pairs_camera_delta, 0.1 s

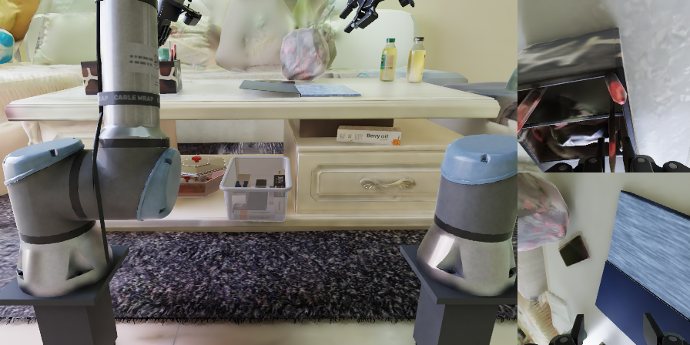R 256 -440 1069, -50 44 75, 12 89 -44, 56. L -330 -369 1124, -44 81 38, -15 35 -92, 19. Camera 277, -1 -94 -33

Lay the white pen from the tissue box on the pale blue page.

R: position x=+0 y=+0 z=+0 rotation rx=-0.1 ry=+0.0 rz=+0.0 grip=-1 | L: position x=+1 y=+4 z=+3 rotation rx=-0.4 ry=-0.4 rz=+0.2
